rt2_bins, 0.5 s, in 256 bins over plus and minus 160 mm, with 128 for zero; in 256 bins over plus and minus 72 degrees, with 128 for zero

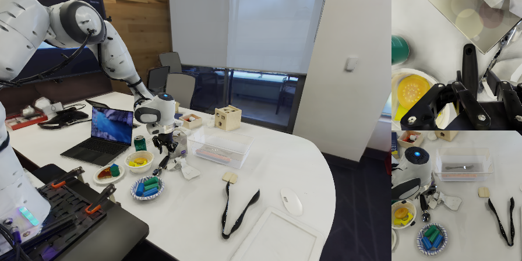R 595 -14 72, 10 21 -97, 25 -95 -18, 45. Camera -49 -614 642, 76 47 -45, 52 -85 -2

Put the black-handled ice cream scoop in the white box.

0 134 135 95 128 128 128 127
